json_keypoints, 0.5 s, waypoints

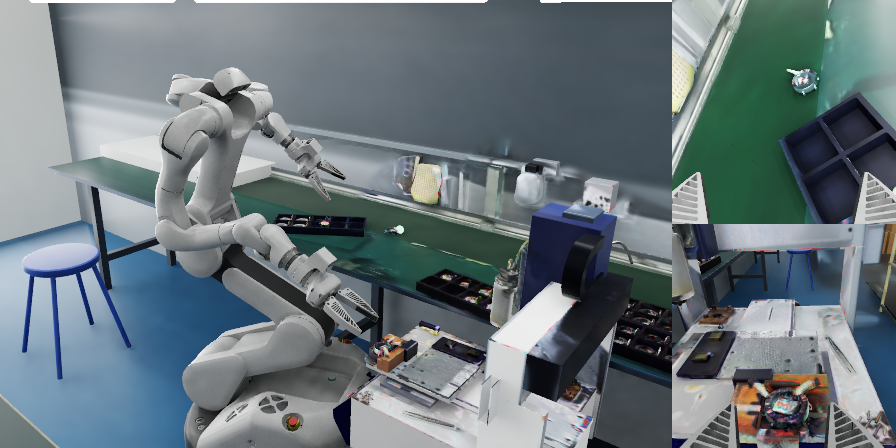R 532 -325 54, 86 -21 -46, -26 -96 -5, 68. L 167 466 147, 67 21 -71, -15 -90 -41, 119. Camera 921 -1608 806, -32 88 -34, 94 34 0
{"right": {"points": [428.1, -299.9, 108.7, 543.3, -282.5, 56.0, 520.4, -367.3, 51.6]}, "left": {"points": [86.8, 440.0, 232.0, 156.7, 403.1, 118.1, 177.4, 527.9, 175.0]}}

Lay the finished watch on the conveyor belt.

{"right": {"points": [430.4, -300.3, 110.0, 545.5, -282.6, 57.2, 522.7, -367.7, 52.6]}, "left": {"points": [49.4, 469.9, 257.8, 92.9, 447.7, 128.1, 136.2, 559.6, 197.6]}}
